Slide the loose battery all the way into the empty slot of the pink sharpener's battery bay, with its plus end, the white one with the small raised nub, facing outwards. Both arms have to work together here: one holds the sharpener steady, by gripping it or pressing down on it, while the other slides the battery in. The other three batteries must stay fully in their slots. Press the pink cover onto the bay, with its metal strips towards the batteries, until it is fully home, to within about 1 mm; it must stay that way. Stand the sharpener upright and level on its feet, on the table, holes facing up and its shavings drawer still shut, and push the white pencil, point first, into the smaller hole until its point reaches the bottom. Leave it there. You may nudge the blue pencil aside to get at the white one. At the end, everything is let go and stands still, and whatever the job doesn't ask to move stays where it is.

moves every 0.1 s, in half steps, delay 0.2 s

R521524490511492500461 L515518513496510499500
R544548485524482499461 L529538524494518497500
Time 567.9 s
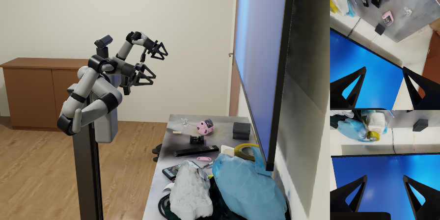C520 R489601626594534491510497599089e398644602 L501602754580559490477545586089e418637800

R567576477538472502475 L549560547487524498500
R579582475547466502495 L556570554486532497500
R588584478549466508500 L562576557483532500500e525528500
R588576487549464510500 L563572553484532501500e544518505
R589568494547468516500 L566560547486532500500
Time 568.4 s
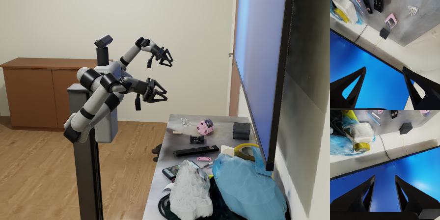C520 R504620621590537521491467594048e404654604 L512616763575557467497553585089e418642799

R589564505544468524500e554448452 L567558546487530501500
R585550523539472531500e560412438 L572560536491528508500
R583544530534476537500 L573554532491526511500
R567528551529480544500 L580548522494522517500
R556508551521488544500 L585544512494516523500e602428501
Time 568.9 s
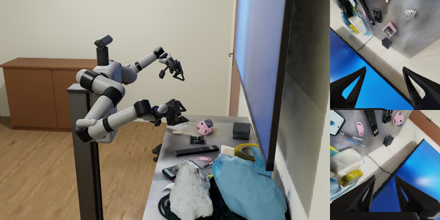C520 R526643622570540560483428568048e418646597 L529639774558556441514565575089e433642801

R538486530508494526500 L552508505498508510500e552434508
R534480537508502528500 L548500495508498517500
R532496564515504547500 L561526476511494537500
R523500584515506555500 L557530458517488545500e578374471
R521486581511512551500 L558506445522482540500e574388455
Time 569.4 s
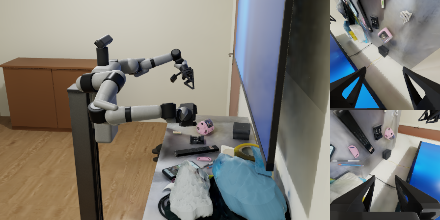C520 R536651635546551572510416553048e434624591 L544653774537565434505569572089e452627801

R508488576508518551500 L552484421525476534500e556396454
R495502578507520555500 L546484416528472531500e541420457
R480514579508520557500 L532486410527472527500
R475518575507524555500e503498503 L526494413528470523500
R470524569507526552500e499500501 L511508403531472520500
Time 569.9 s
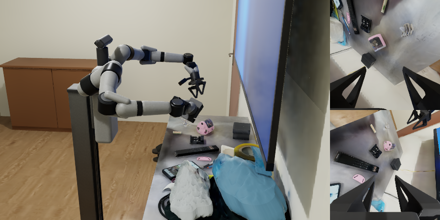C520 R537655656526564572558430541049e442617594 L552663759519587455466549581089e466606793

R461534566508528554500 L505514391531472517500
R453552558507532555500 L501520390534472512500e533512471
R451548556504532552500 L500526391535472507500e543526461
R451550550504536550500 L492542392540474500500
R450560546504538547500 L490552398541474496500
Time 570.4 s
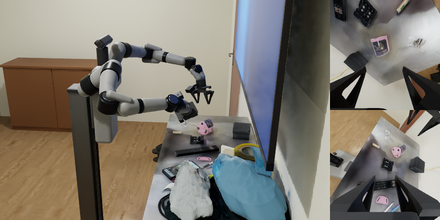C520 R527665672511570571593467518049e442617595 L556668737513598488437518575089e472603785

R456554535503532537500e500526503 L492536412531484492500
R464542524503524525500e499524501 L499516428521492490500
R483524511503514514500 L503498466510494493500
R494510503500506506500 L504492487
L503494503
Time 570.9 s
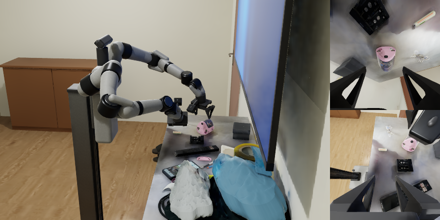C520 R517678681507571570600498492049e443620595 L554679718516597518425500566089e482609772

L501494504
L503494503
L503494503
L501496501
L501496501
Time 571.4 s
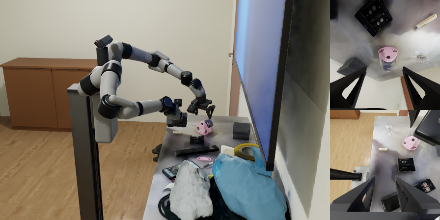C520 R517678681507571570600500491049e443621596 L554679716516597518425500566089e483609771

hold
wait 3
L501520513
L505538526501498499500
L510556535501494499500
L504572535
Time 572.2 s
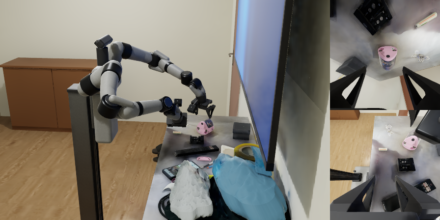C520 R516678681507571570600500490049e443621596 L555679718517597519424501565089e483610771

L501566527
L503552517500498503500
L503542509
L501538501
L500526492
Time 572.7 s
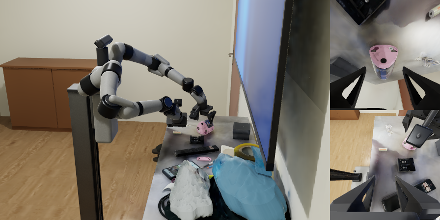C520 R516678681507571570600500490049e443621596 L557691726516596522421500561089e482615772

L500522494
L501522496
L500524497
L497518494
L499516493
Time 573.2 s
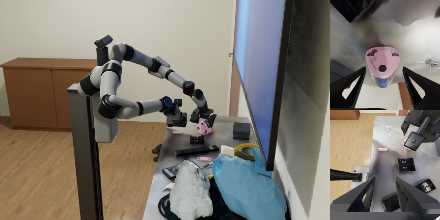C520 R516678681507571570600500490049e443621596 L558696727516596522421499561089e483617771

L501518493
L500524494
L497518494
L496512493
L499506493
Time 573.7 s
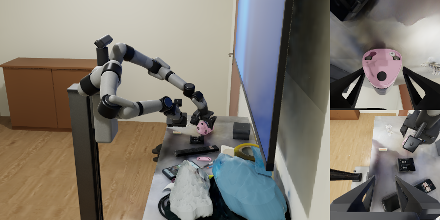C520 R516678681507571570600500490049e443621596 L558700728516596522421499561089e483619771

L499506493
L499506493
L499506496
L499504496
hold
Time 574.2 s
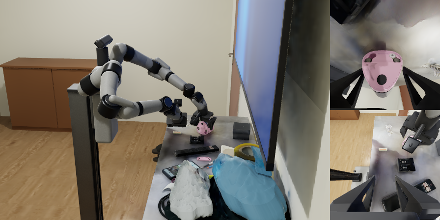C520 R516678681507571570600500490049e443621596 L558700727516596521421499562089e483619771

hold
hold
hold
R500500500500500500488 L500500500500500500460
R500500500500500500488 L500500500500500500460
R500498500500500500493 L499500501500500500460
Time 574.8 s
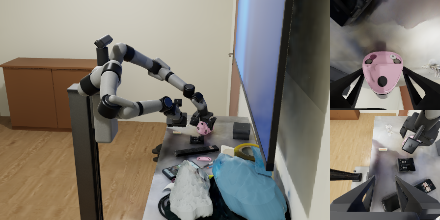C520 R516678681507571570600500490046e443621596 L558701727516596521421499562083e483620770

L499500501500500500460
L500500500500500500460
hold
L500486500497500503490
L500470500494500506490
R503500511497486497500 L493454507487500504490
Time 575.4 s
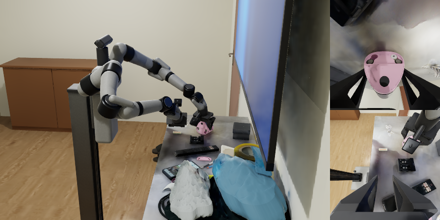C520 R516678681507571570600500490036e443621596 L558701727516596521422499562076e483619771

R507500524494472494500 L487440515484500501490
R512498541492456491500 L483440528483500494490
R517496548490446490500 L478450535483500489490
R517492554489442489500 L467464544486500489490
R517492554487442487500 L463470545487500487490
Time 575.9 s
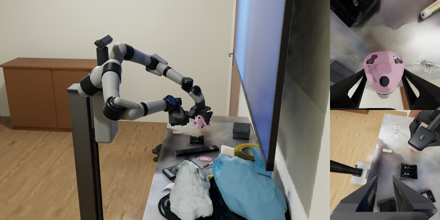C520 R517679686494574567599497512036e449624600 L553693730514599510423505563076e478614779

R517492554487444487500 L461472544485500487490
R515494552489444489500 L460474545485500487490e433468552
R515496552489442489500 L459480546486500489490e433470546
R515498552486442489500 L461480546485498487490
R514496554486442489500 L456488546485498487490
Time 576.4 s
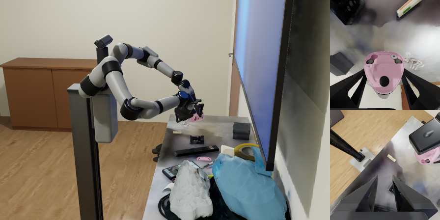C520 R520678699471582550581492559036e465629614 L543687739525597496425522563076e463605792

R514494554487442487500 L454492545485500487490
R517494551487444487500e556468597 L456494543483500489490
R518494552486444489500e554434607 L456498543483500489490
R517494551486442489500 L456498543486500489490
R516494557487442487500 L457496542485500487490
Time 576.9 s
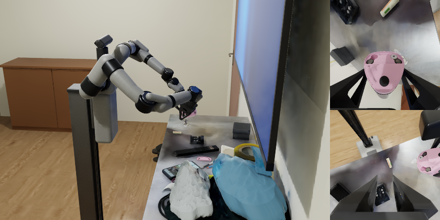C520 R524679711461589524542494591036e479627635 L533685750536592482429539559076e449596798

R504516541492462491500 L466496534487500490490
R494536525494480494500 L477496528492500491490
R496532504497492497500e500496528 L489496511497500494490
R499520493e500492514 L499496504
R504498496 L501494499
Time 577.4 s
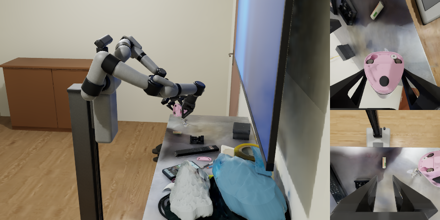C520 R525683721463593504509500600036e485616658 L524687758542586472432550554076e439590799

R506490503 L503492497
R503494503 L503492497
R501496501 L504492499
R501496501 L504494501
L504494501
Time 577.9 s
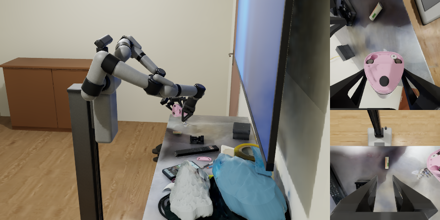C520 R525685719463593502510502600036e485616659 L523687758542586472432550554076e439590799

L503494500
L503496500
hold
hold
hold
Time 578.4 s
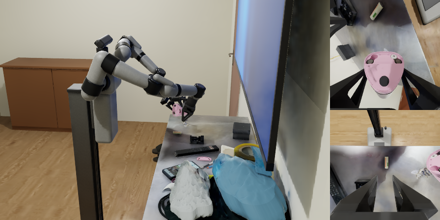C520 R525685719463593502510501600036e485616659 L523686758543586472433551554076e439590799

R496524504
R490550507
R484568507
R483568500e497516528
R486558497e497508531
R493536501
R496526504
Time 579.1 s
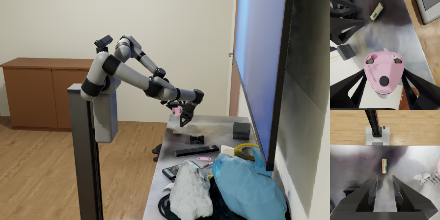C520 R523696721463593504510499600036e485619662 L523686758543586472433551554076e439590799

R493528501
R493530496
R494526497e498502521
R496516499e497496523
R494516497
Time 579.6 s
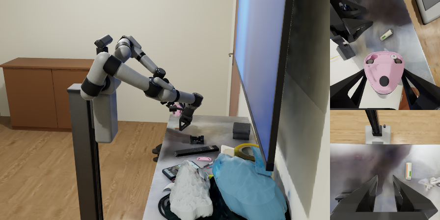C520 R522701722463593504510499600036e485621666 L523686758543586472433551554076e439590799

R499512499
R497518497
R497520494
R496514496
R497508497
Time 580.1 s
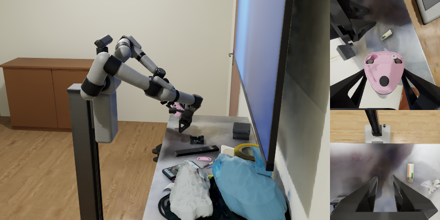C520 R521704722463593504509500600036e484620669 L523686758543586472433551554076e439590799

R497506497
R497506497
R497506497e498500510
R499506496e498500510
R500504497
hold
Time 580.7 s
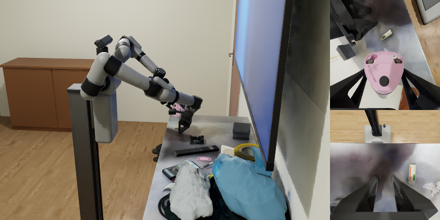C520 R521706722463593503509500600036e484621669 L523686758543586472433551554076e439590799

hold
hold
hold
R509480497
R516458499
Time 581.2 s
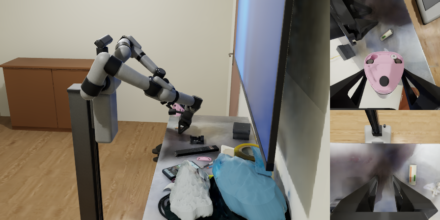C520 R521706722463593503509500600036e484620670 L523686758543586472433551554076e439590799

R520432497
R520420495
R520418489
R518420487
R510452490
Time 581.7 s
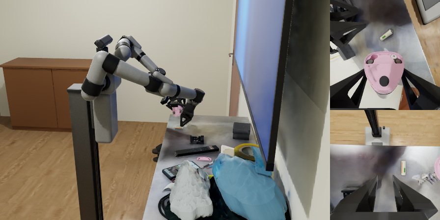C520 R524692722462593505509499600036e484615669 L523686758543586472433551554076e439590799

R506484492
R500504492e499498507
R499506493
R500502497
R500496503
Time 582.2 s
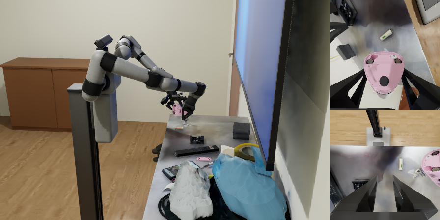C520 R525685721463593503509500600036e484609667 L523686758543586472433551554076e439590799

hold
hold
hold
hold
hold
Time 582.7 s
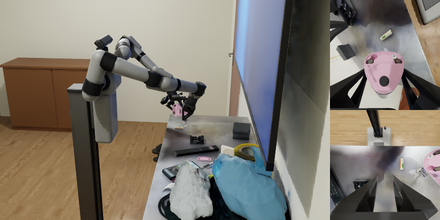C520 R526684721463593503509501600036e484609668 L523686758543586472433551554076e439590799

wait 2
L503490514499510499490
L504482527499522499490
R500496523499500487500 L508472554500530497490
R498492544497500475500e489458506 L508468565499534499490
R499482571496496459500 L509466567499536499490
R504478583496496448500 L505472562499538499490
R501492569498494458500 L501482541496532501490
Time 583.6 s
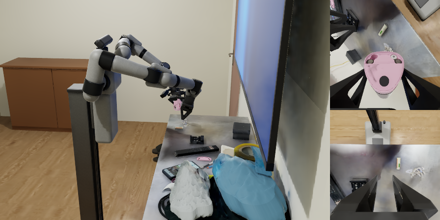C520 R525684727474597502510501600036e483605668 L525679767536585461449553568076e439589799

R500508542496494473500 L498492527497522503490
R507514513497500486500 L497502508497512503490
R506506497497500494500e503506492 L499504499
R504500499e504506490 L497506494
R504500496 L497506497
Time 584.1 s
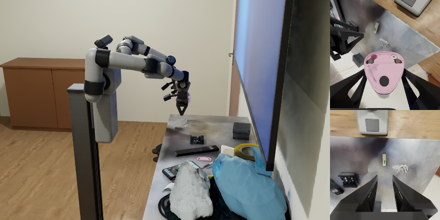C520 R524684739499600500507500600036e480596673 L527673777528584454465553577076e443591800

R504504493 L497506497
R506502492 L499504499
R503502494
hold
hold
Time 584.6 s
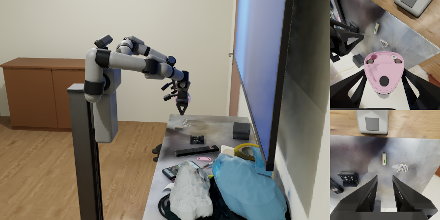C520 R525684739500600499507501600036e480597672 L526674776528584454465553577076e444591800

hold
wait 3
R500526500
R499552499500502500500
R496568501
R497562503503502500500
